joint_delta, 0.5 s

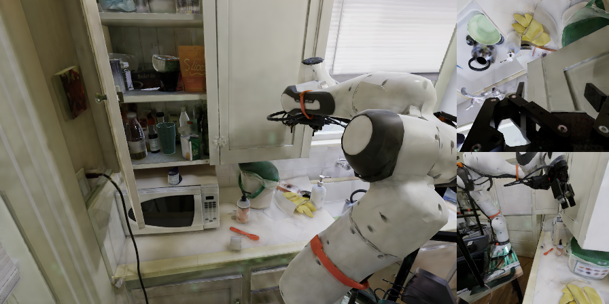R joints -8 -25 -43 -116 -28 122 31, 279 -508 489, 15 -42 -89, 96 28 2, 88. Camera -63 431 824, 58 -71 -41, -77 -63 0

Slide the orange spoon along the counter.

R536476473400525526431499
